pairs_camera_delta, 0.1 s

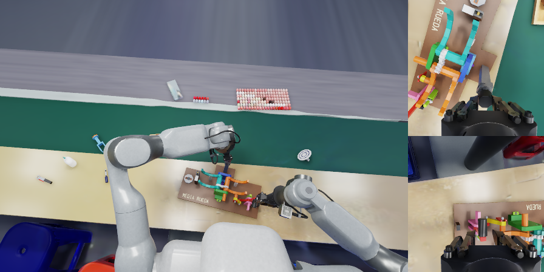R 246 303 1038, -26 37 89, -93 -33 -14, 33. L 120 109 1117, 20 42 89, -16 -88 45, 26. Camera 1256, 1 -45 -90

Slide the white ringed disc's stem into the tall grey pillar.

R: position x=+0 y=+0 z=+0 grip=+1 | L: position x=+0 y=+1 z=+1 rotation rx=+0.6 ry=-4.1 rz=-7.4 grip=-26
